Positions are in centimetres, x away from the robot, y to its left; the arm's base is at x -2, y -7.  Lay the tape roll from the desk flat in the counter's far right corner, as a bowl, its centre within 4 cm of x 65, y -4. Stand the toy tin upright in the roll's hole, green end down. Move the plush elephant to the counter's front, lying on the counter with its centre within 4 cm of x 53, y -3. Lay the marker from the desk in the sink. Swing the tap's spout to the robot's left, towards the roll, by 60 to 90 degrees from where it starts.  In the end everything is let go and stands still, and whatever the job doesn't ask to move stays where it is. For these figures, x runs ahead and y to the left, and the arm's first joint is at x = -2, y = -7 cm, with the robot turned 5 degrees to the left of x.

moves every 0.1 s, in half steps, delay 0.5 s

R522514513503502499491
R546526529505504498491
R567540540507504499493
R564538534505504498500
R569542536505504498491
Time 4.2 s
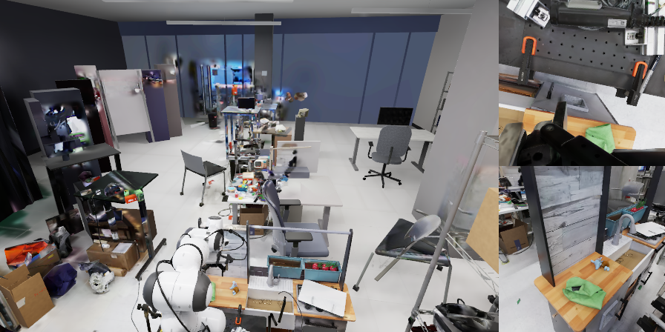C523 R451771504495599484401493488088e441671400

R572542540508502497491
R580542546508502497494
R567534535505502498500
R571536537505502498491
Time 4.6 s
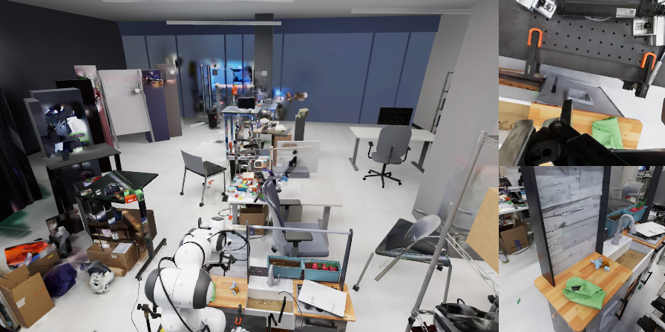C523 R456774508495599487401493490079e442670403

R574538541506502496491
R582542547508502497494
R569536536506502496500
R571538537506502496491
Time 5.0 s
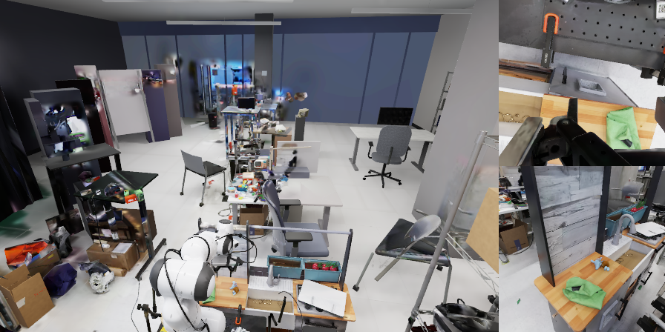C523 R465780513495599491400494493070e443668411

R572540540506502496491
R578542545506502496492
R566536537505502498500
R567538540505504498492
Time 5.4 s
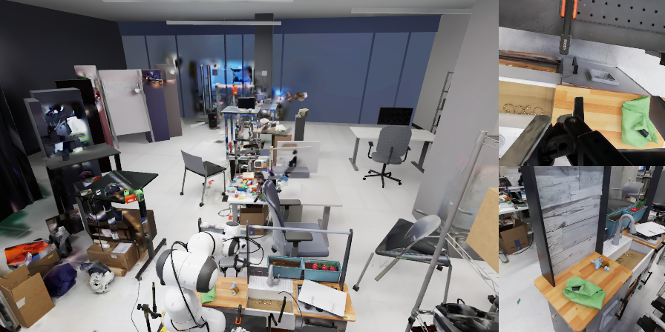C523 R474785519495600496400495495061e445667419

R570540543507504499492
R575544548509504500493
R563538540506502501500
R565540541506504501491
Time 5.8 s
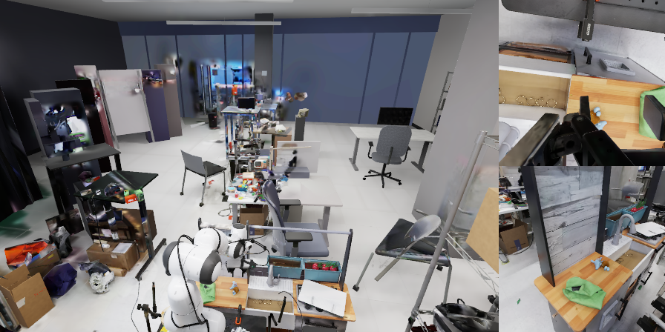C523 R483791524497600499400497497052e447667428

R569542545509504500491
R576544549509504500492
R566538539507502499500
R567540540507502499491
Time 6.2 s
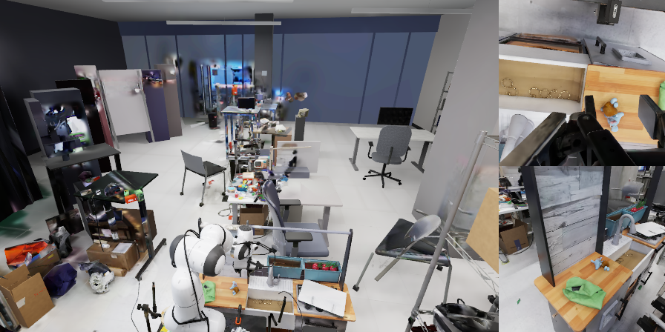C523 R493796530498600503400498499044e450668437

R570542543507504499491
R577546547510504498494
R566540539507504499500
R567542540507504499492
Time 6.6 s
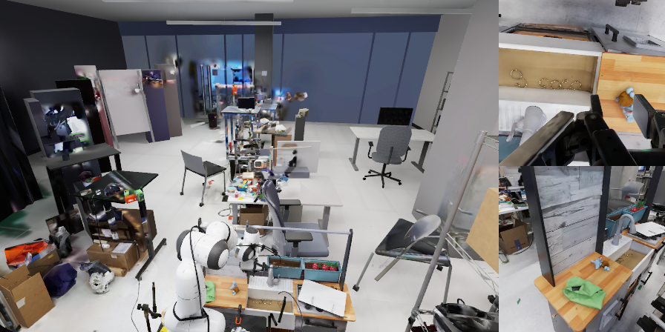C523 R502801536498600507400498501035e453670447

R570544543507504499491
R575546551510504498492
R562540542507502499500
R564542543507502499491
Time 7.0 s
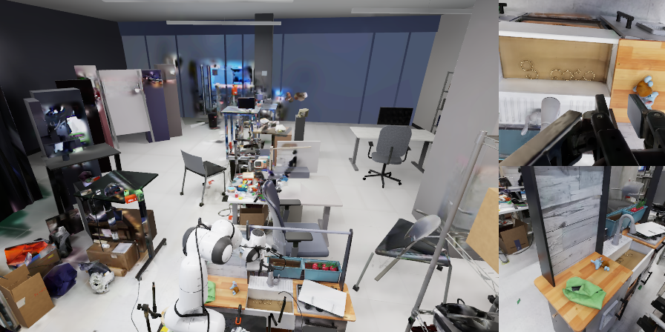C523 R511806542499599511400499504026e456673457

R566544546510502498491
R572544549512502499494
R562540542509502500500
R557538537507502499491
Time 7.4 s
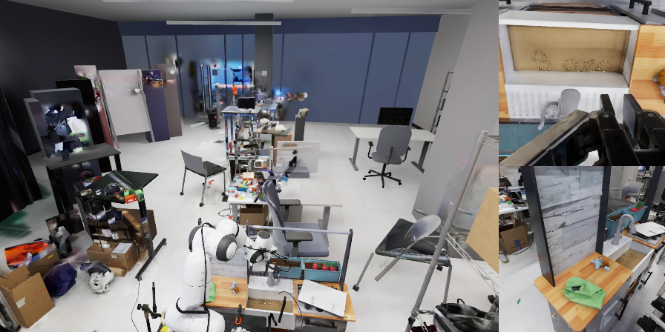C523 R521812547500599514400499507017e460678465

R551534536507502499491
R543528535507502499493
R537526529507502499500
R532522525507500499500
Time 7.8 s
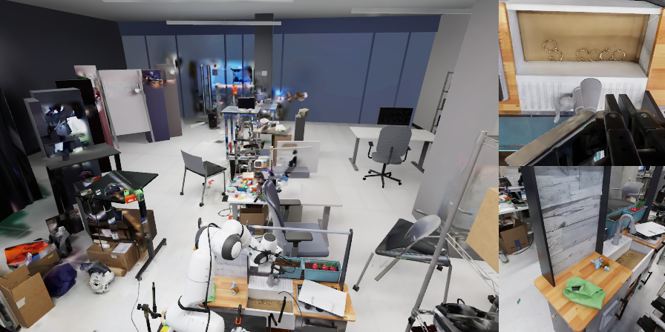C523 R530817553501598518400500508008e465683472

R526518520
R523516516
R520514514504500500500
R518514513
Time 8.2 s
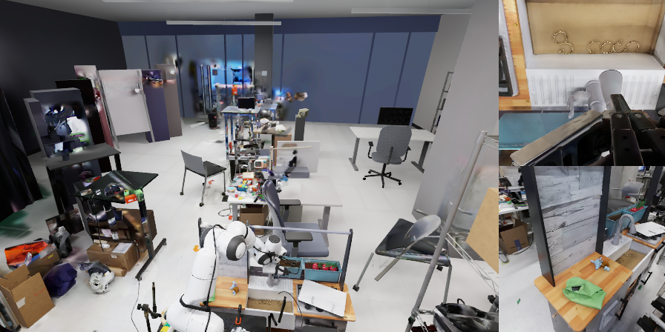C523 R537821557502598520401500510000e469689477

R518514513506502501500
R514512512
R512510508
R507506504
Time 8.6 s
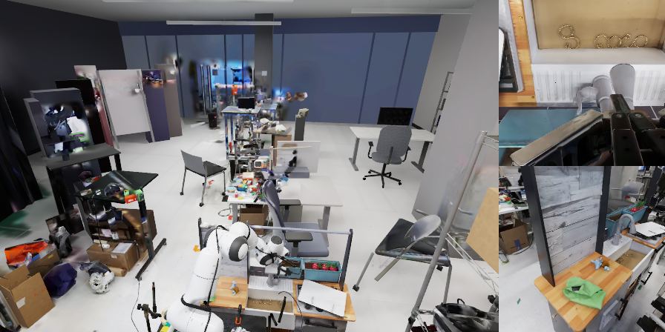C523 R540824560503598522401501511000e472692479

R503504504
R501504503
R501504503
R502504501
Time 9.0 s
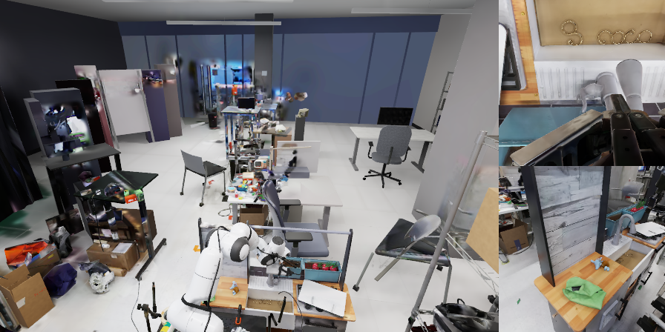C523 R542825561503597523401500512000e473693480

R503502499
hold
hold
hold
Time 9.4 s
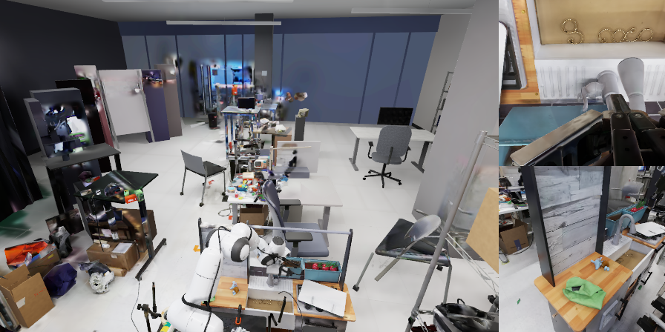C523 R543825562503597524401500512000e474694480

hold
R501528512500498500500
R503556521
R506582529500496500500
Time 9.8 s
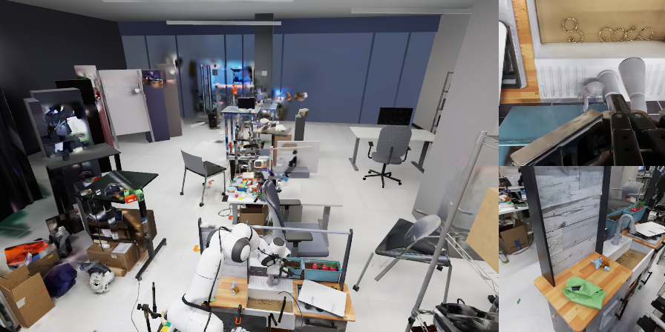C523 R543826561503597525401500512000e474694480

R506570523
R507576526
R506576532503496499500
R505578536
R481564529
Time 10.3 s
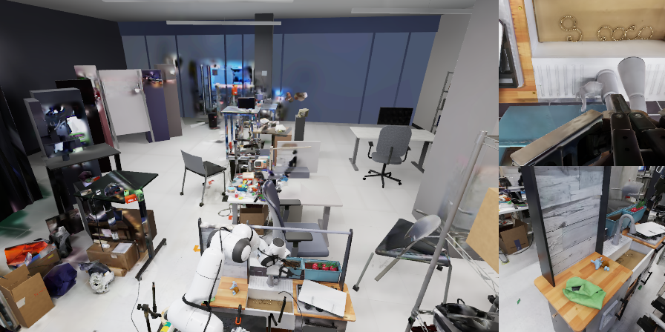C523 R542829563502597525401500511000e475696481

R459546520
R439524519
R427506517
R422496517
